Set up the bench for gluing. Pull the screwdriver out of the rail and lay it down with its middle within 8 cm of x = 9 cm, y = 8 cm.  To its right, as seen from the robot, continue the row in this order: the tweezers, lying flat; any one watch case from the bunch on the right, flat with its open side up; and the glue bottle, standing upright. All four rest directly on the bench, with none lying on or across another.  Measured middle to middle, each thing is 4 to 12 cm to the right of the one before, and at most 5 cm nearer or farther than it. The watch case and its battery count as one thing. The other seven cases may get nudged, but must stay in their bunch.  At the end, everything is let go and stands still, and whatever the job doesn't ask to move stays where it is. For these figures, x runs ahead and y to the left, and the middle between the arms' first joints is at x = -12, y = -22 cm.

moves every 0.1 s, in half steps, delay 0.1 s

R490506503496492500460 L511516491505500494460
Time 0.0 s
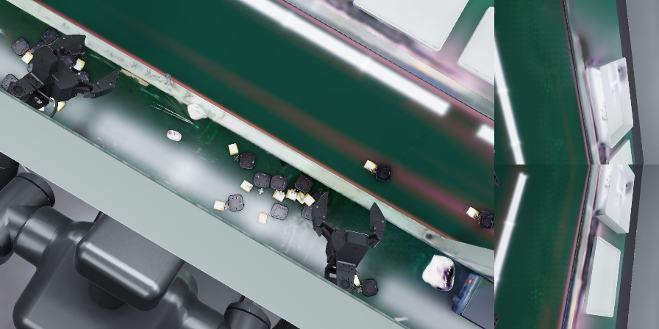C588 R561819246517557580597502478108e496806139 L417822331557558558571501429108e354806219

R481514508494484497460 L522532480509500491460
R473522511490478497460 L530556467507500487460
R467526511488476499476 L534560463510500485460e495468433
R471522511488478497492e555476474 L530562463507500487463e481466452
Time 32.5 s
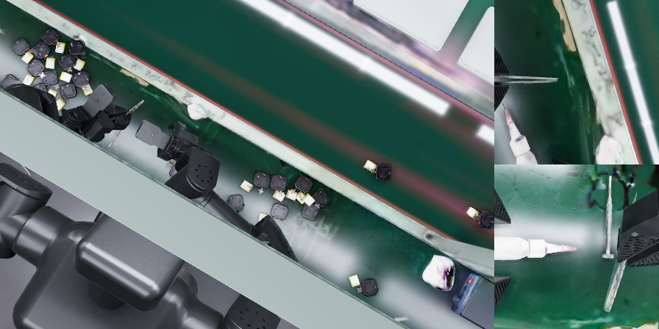C588 R444874283464591520548499588051e509809202 L417866298528592525566500425009e332749279

R494516501 L487502493498484500491
R494512501 L485502492498486502491
R496510502e503496510 L491500493498490500491
R496506502e505494511 L491500493498488500491
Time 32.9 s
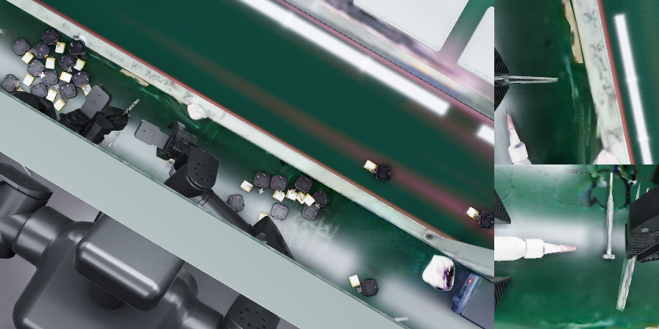C588 R442877283464591520548499588051e508809202 L415865298526592528573500432009e332748279

R504502502 L486502495500484502491
R504504498 L489502493500490500491
R504504498 L497502492
R502504498 L496502496
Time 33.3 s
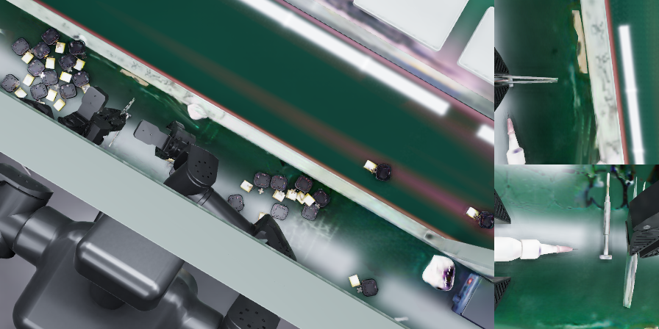C588 R442877284464591521548499588051e508809203 L414865297524592530578500438009e332748279

hold
hold
hold
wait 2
R500500500498500500460
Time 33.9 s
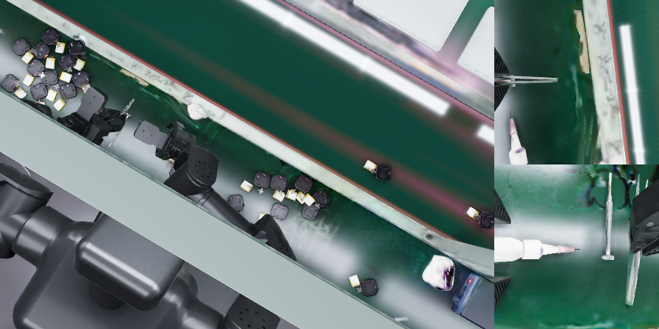C588 R442877284464591520548499588051e508809203 L413866297524592530578500438009e332748279

R500500500498500500460
R498498502500498502460
R500500500500500500476
R502500500500500500480
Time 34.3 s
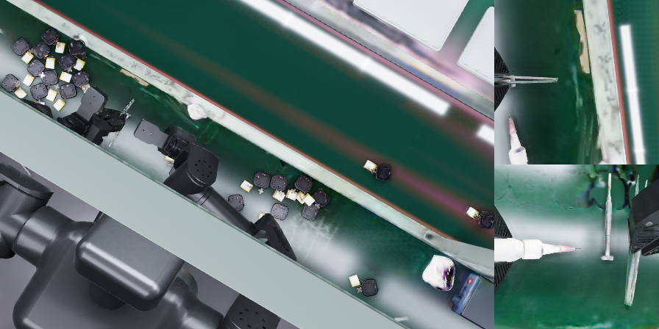C588 R442877284464591520548500588020e509808203 L413866297524593530578500438009e332748279

R502500500500500500480
R500500500500500500480
R502478500
R504456500500498500490
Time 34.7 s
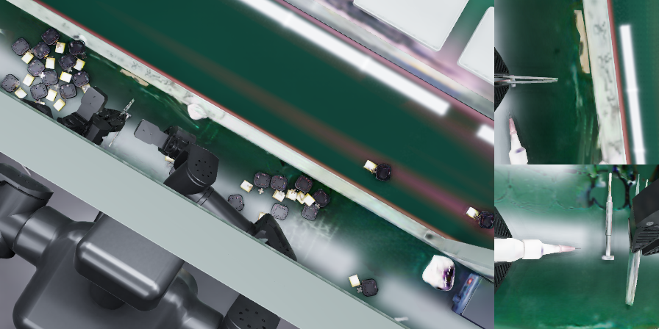C588 R442877283464591519548500588020e510808204 L413866297524593530578500438009e332748279

R526448497502484500490 L514500483500496500491
R549454489502472500490 L528500467498492502491
R547474495502482498490 L525500468
R541488496502482498490 L530500465498494498491
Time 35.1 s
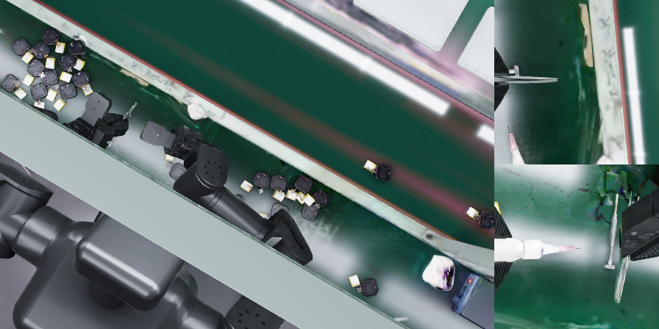C588 R449869282462591515538501592020e519805205 L416866293522593530580500440009e332752278

R540496484502476500490 L539502454500490500491
R554498487502476500490 L547502438498490500491
R554498485500474500490 L546510444498490498491
R560500486500472498490 L546518442498490498491
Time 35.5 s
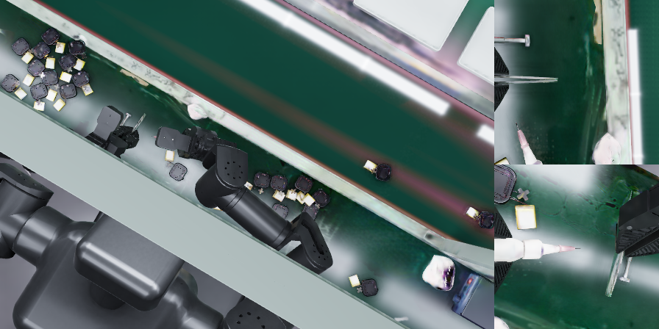C588 R457868279459591509522500597020e529800204 L423866285520593532584501446009e334763277

R553502489500478498490 L535518451498492500491
R558500486500476500490 L517532474
R564500480500468500490 L502548496
R553502489500480498490 L496536500
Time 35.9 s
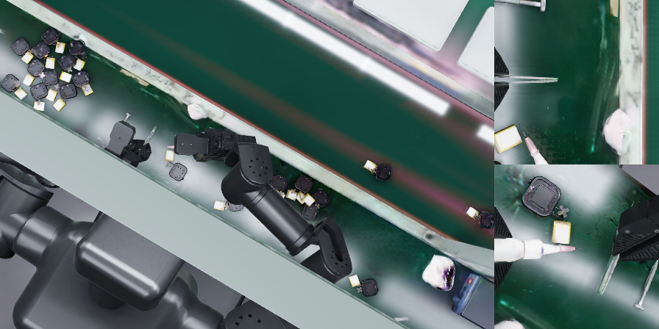C588 R467868275458591501502500600020e539794202 L429871277519593532586500449009e337776274

R551500489500480498490 L498526500
R554498479500470500490 L500526500
R551502489500482498490 L498520500
R547506491500482498490 L498508500
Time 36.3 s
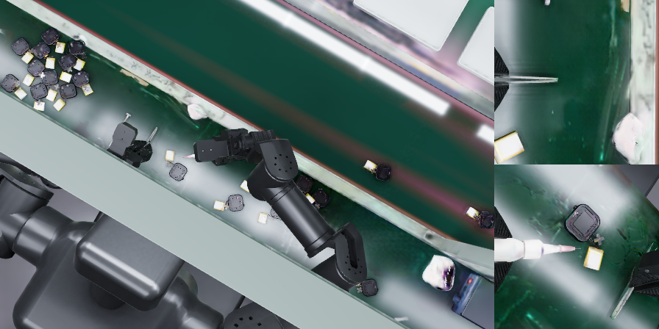C588 R478868273459591495486499599020e545789200 L429877277519593532586500449009e338779272

R542506484500476500490
R551508489498480500490
R529516495500488500490
R512526499
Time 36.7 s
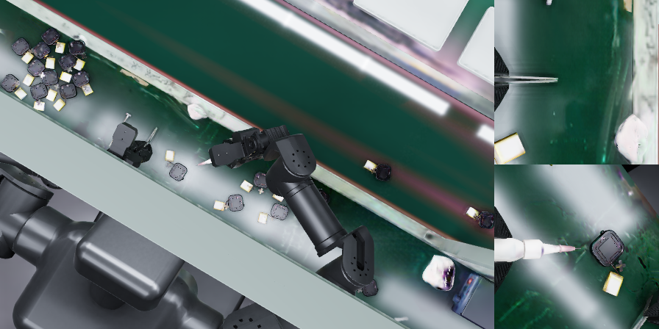C588 R486869270460591489472499596020e548786200 L429877277519593532586500449009e338779272

R502526496
R498520496
R498514498500498500490
R496512500
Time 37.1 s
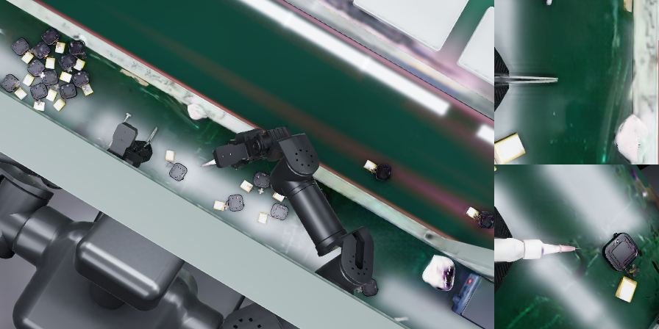C588 R488874270461591489471499596020e547787200 L429877277519593532586500449009e338779272

R496512500
R496512500
R496514498
R494512499
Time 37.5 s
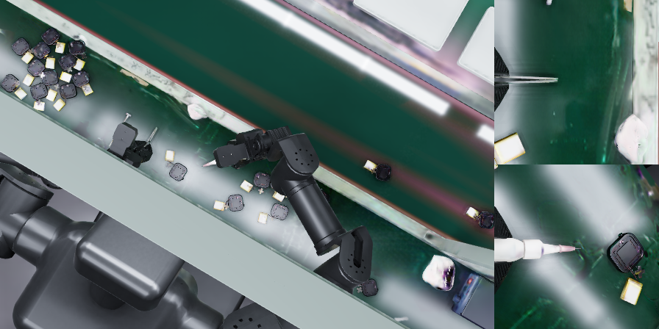C588 R488876270461591489471499596020e547787201 L429877277519593532586500449009e338779272

R494508497
R494502499
R496500500
R496500500
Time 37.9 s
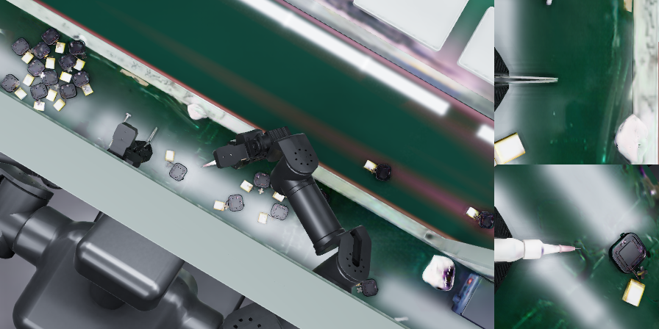C588 R488877270461591489471499596020e546788201 L429877277519593532586500449009e338779272

R496500500
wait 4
R500500500500500500529 L500500500500500500521
R500500500500500500529 L500500500500500500521
R500500500500500500525 L500500500500500500517
R500500500500500500510 L500500500500500500507
hold
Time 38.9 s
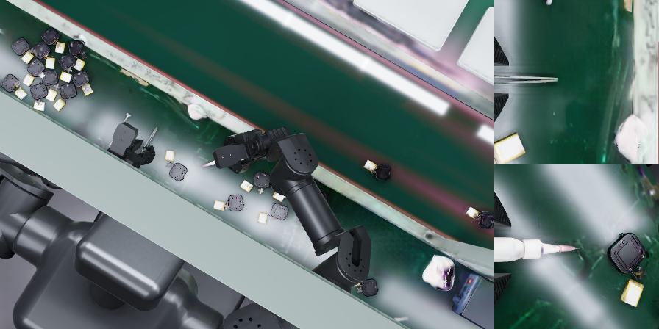C588 R487877270461591489470499595046e546788201 L429877277519593532586500449027e338779272

hold
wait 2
R498500500503500486500 L497484494
R498502500507500473500 L493468489
R490498497509498471500 L485448488
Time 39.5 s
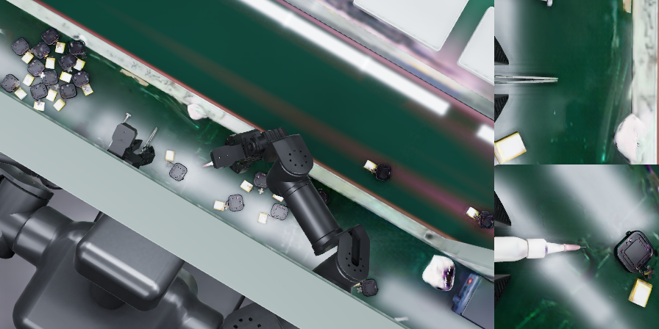C588 R488878270468594490471500596047e546788201 L428875277519593532586500449028e337777272

R494498497509498473500 L479436492
R494498497506498483500 L484450496
R494498497506498484500 L483460506
R500498500506500483500 L476464514
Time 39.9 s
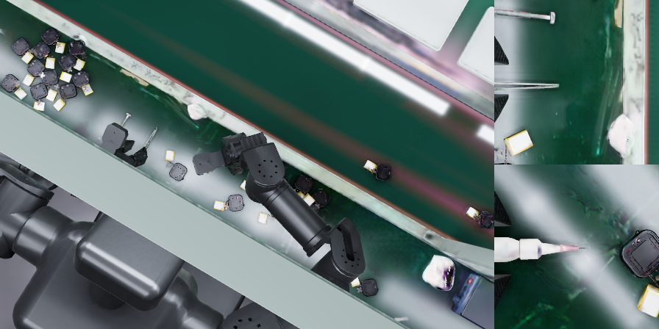C588 R488878270485599496470500596047e545789202 L425865276519593532586500449028e334769274

R494498497504498484500 L478464518
R496500500503500488500 L483472512
R498498500503500494500 L491482507
R498498498503500492500 L491486507
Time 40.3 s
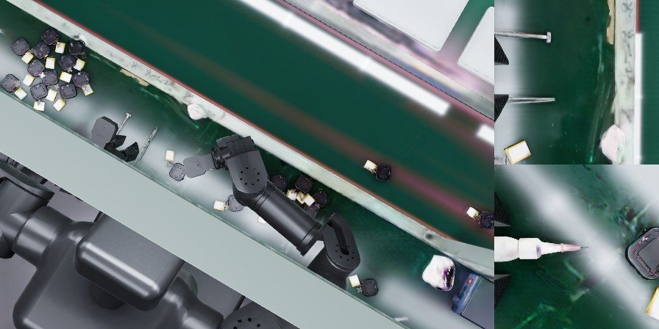C588 R487878270495600499470500595047e543790204 L421859278519593532586500449028e332759277

R502498500503500488500 L491484507
R496498500503498488500 L491484509
R498498500503500490500 L493488507
R498498500501500492500 L493490507
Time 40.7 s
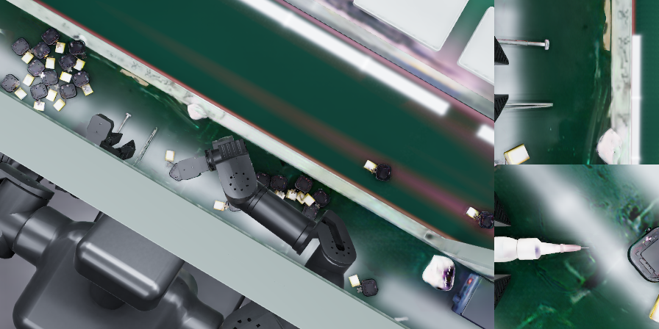C588 R488878270502600501470500595047e541790206 L419857280519593532586500449028e332754278

R500498500501500492500 L493490507
R502498502503500492500 L495490506
R502498500506500483500 L498492504
R500496500509500473500 L500496500
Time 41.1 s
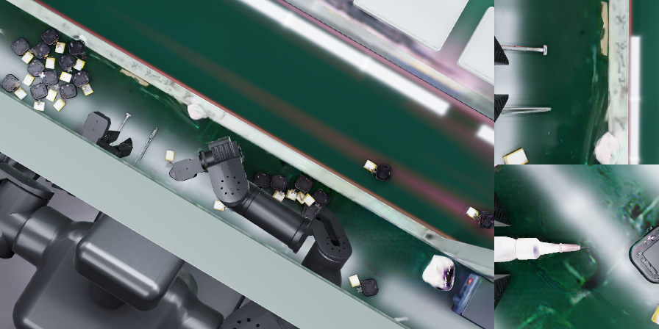C588 R488878270510599503470500596047e539791208 L418855281519593532586500449028e331751278

R492496497509498469500
R496498498509498469500
R498500498509500469500
R500502498509500467500
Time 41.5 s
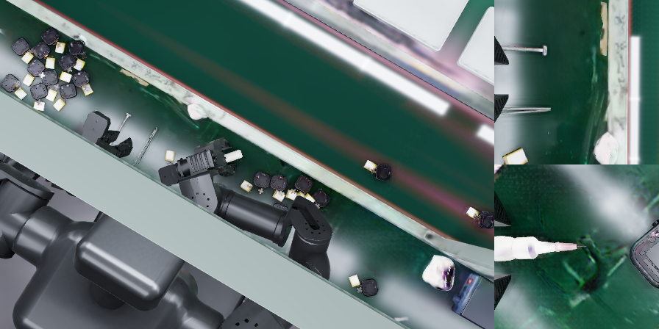C588 R488877270531595510470500596047e532792214 L418855281519593532586500449028e331751278

R498502500506498481500e466494535
Re490490519
R506496505
hold
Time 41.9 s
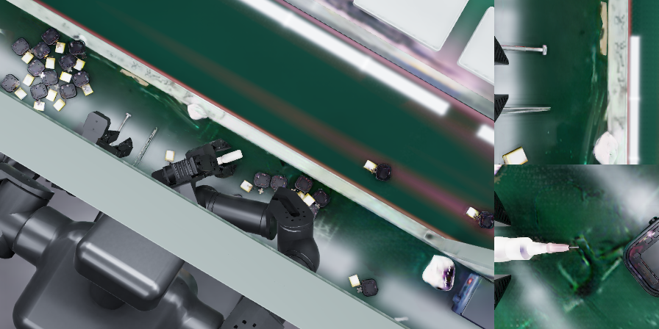C588 R488878270541590514470500595047e526792220 L418855281519593532586500449028e331751278

hold
hold
R500500498500502500460
R500500498500500500460
R500500500498500500462
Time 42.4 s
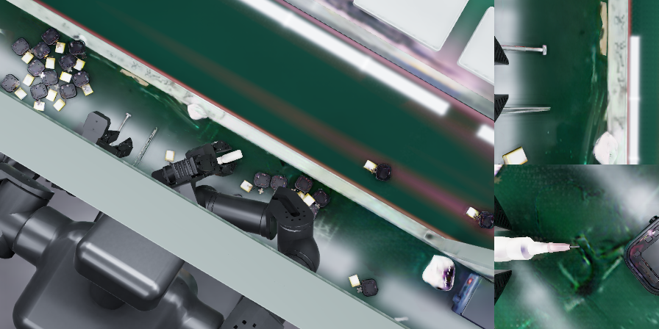C588 R488877270541590513470499595029e526792220 L418855281519593532586500449028e331751278

R502500500500500500481
R502500500500500500481
R502500500500500500481
R502476500
R502452500
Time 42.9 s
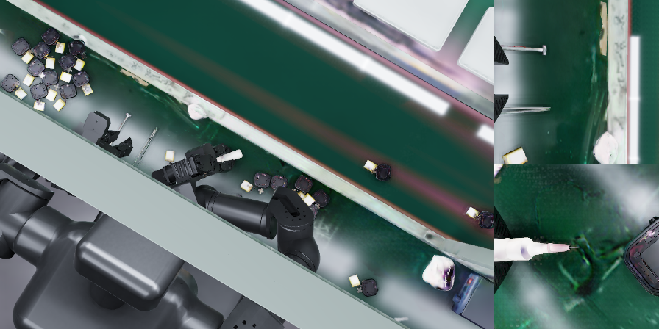C588 R488877270541590513470500595019e526791220 L418855281519593532586500449028e331750278

R496426504499500508490
R494416499496500516490e546444521
R488438499493500527490e556450502
R488464499493500533490
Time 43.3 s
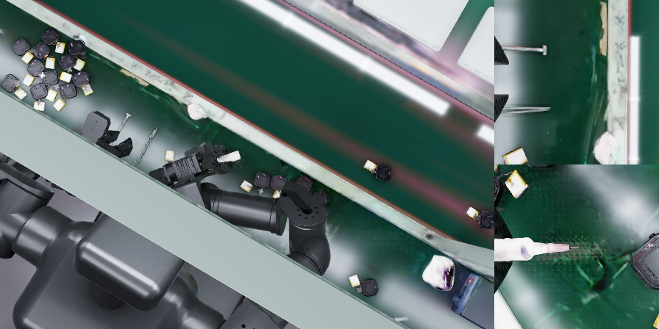C588 R486864269533594510470501595019e533785222 L418855281519593532586500449028e331750278

R489486491490502537490
R485494490490502539490
R483496488488502537490e543494452
R485496490488502537490e537492458
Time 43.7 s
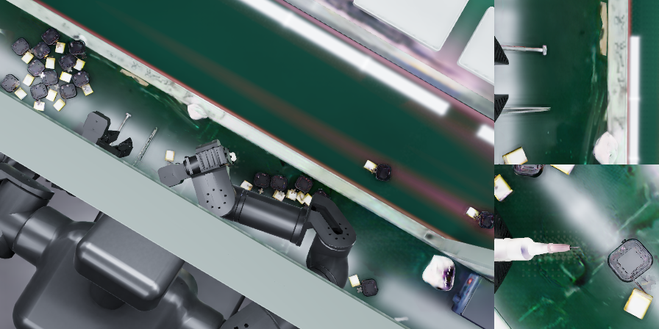C588 R483862266508600502469500595019e543783213 L418855281519593532586500449028e331750278

R486494495490502537490
R491496493490504537490
R491498491488502535490
R491500493488502535490
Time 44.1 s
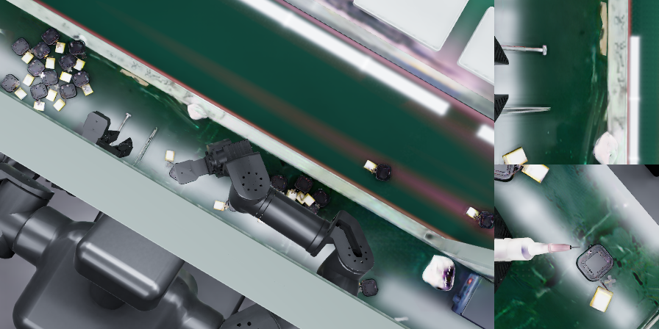C588 R478861264481598494469500595019e549783204 L418855281519593532586500449028e331750278

R488500495488504537490
R491500491488504537490
R491500491488502535490
R491502491488502535490
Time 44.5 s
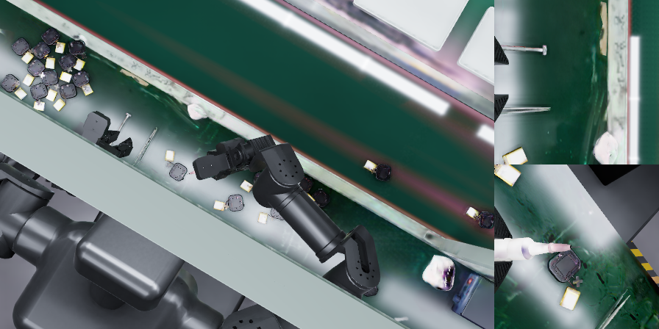C588 R475860262455588485469500595019e551784198 L418855281519593532586500449028e331750278

R489502493488502537490
R489502491488504537490
R487502491488502535490
R485502490488502537490
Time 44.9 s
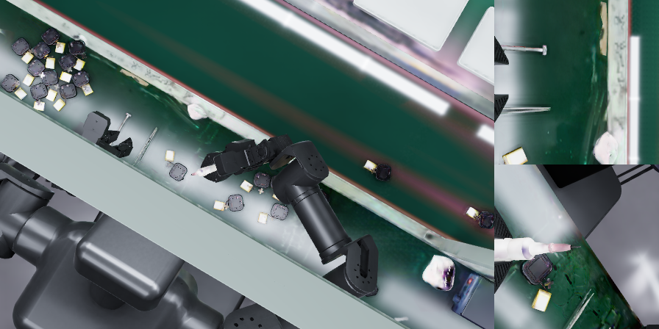C588 R472860259434572479470500595019e549787196 L418855281519593532586500449028e331750278

R485502492486502537490
R485504490486502537490
R483508492488502537490
R483516490488502535490
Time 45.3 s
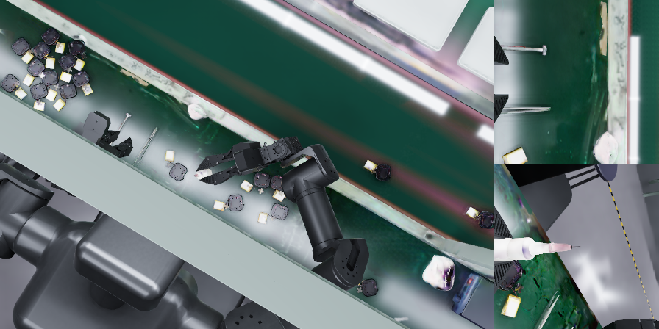C588 R469859257417549474470500595019e542793199 L418855281519593532586500449028e331750278

R488530495492502521490
R494534499495502508490
R498528504
R498520504500500504490
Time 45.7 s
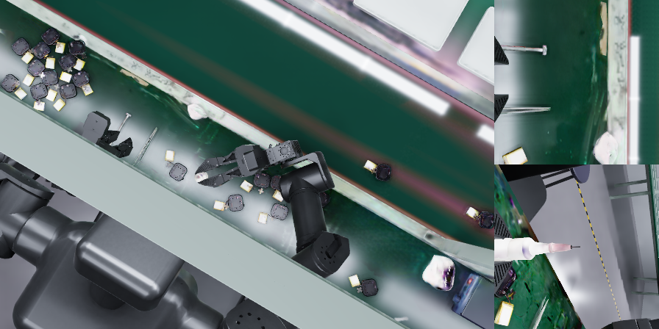C588 R467865256411537472470501595019e531799203 L418855281519593532586500449028e331750278

R496514502
R498512504
R500512502
R498512502
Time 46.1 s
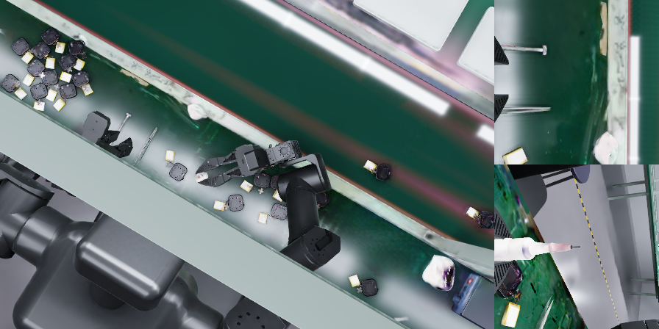C588 R467868256411536471470500595019e526801207 L418855281519593532586500449028e331750278

R498512502e484496520
R498512502e481496524
R502510500
hold
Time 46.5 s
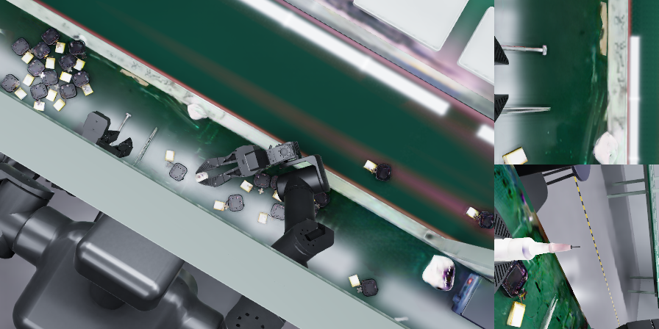C588 R467871256411535472470500595019e522800211 L418855281519593532586500449028e331750278

hold
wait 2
R500500500500500500530
R500500500500500500530
R500500500500500500526
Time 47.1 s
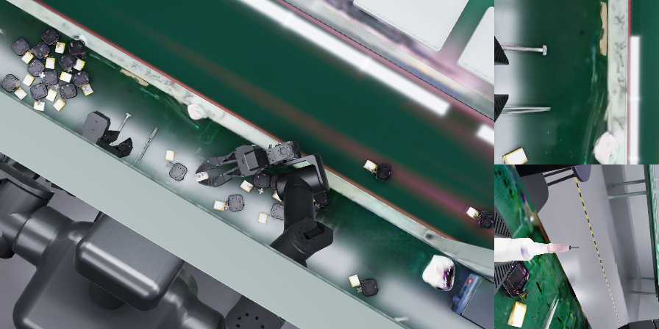C588 R467871256411536472470500595029e521800212 L418855281519593532586500449028e331750278

R500500500500500500510
hold
hold
hold
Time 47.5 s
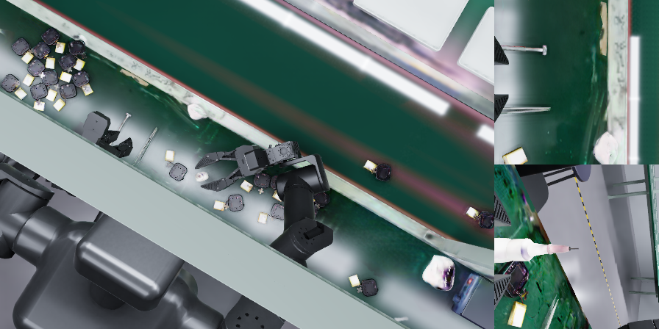C588 R467871256411536472470500595047e521800212 L418855281519593532586500449028e331750278

hold
R517492506
R537486512
R560468520
R572454525
R550430507
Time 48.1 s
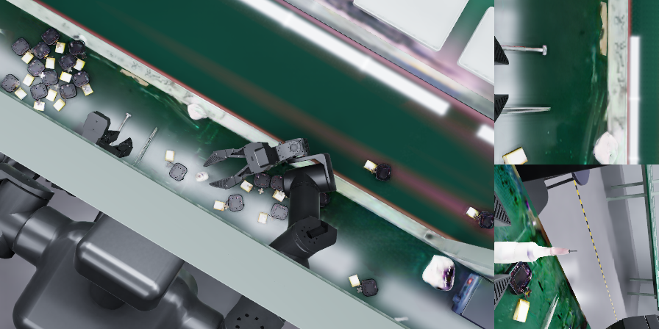C588 R475866258411535471469501595047e525798212 L418855281519593532586500449028e331750278

R515412491
R497414470e616446430
R493428469e579450452
R496464479
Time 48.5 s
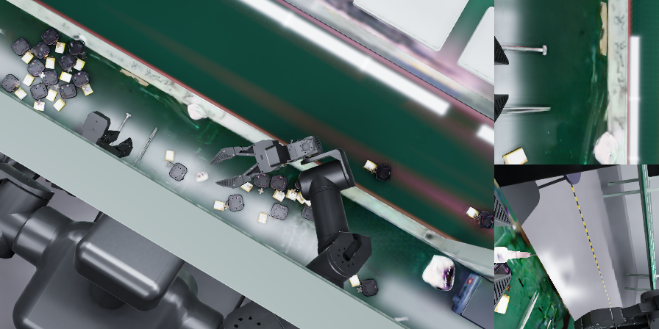C588 R478851257410535473471500596047e543791202 L418855281519593532586500449028e331750278

R499490492
hold
hold
hold
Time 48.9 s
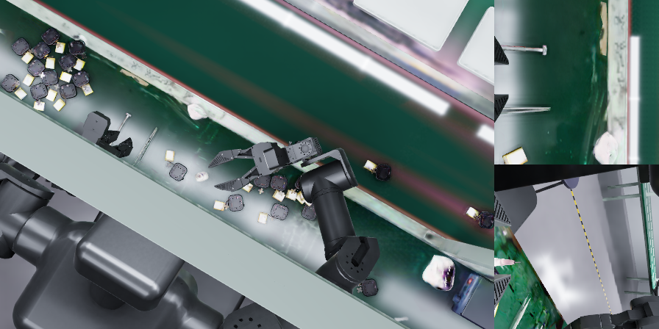C588 R477848256411535472470500595047e547788200 L418855281519593532586500449028e331750278

hold
hold
hold
hold
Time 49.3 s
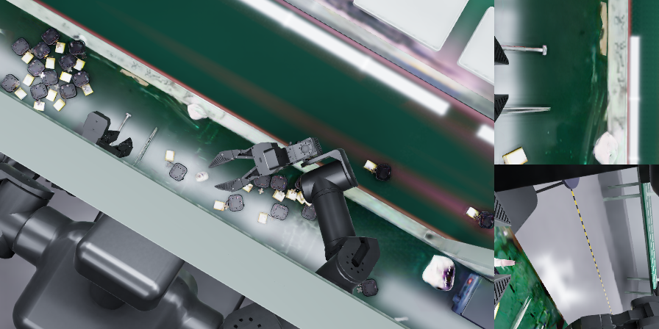C588 R478848255411536472470500595047e547788200 L418855281519593532586500449028e331750278

hold
hold
hold
hold
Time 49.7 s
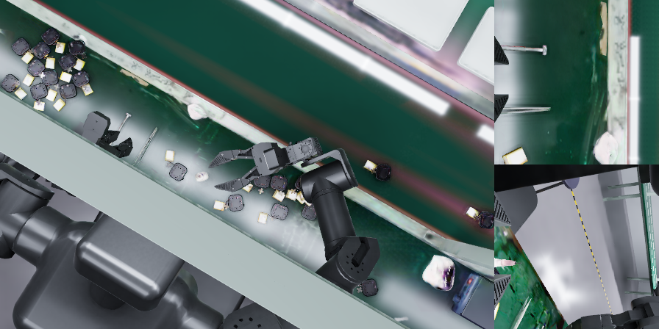C588 R478848255411536472470500595047e547788200 L418855281519593532586500449028e331750278

hold
hold
hold
